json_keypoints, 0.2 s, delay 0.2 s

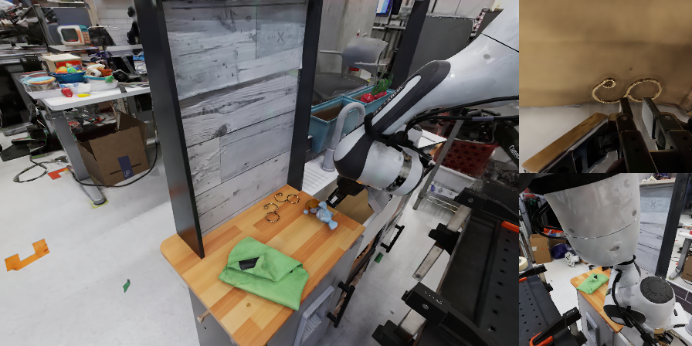R 640 -181 -74, 36 8 -93, -13 99 4, 18. Camera 366 390 449, 59 -58 -56, -68 -73 4
{"arm": {"points": [597.0, -191.1, 37.8, 642.1, -199.9, -74.7, 637.2, -161.9, -73.1]}}

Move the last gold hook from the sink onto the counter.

{"arm": {"points": [597.8, -193.2, 35.5, 643.2, -202.2, -76.8, 638.2, -164.8, -75.5]}}
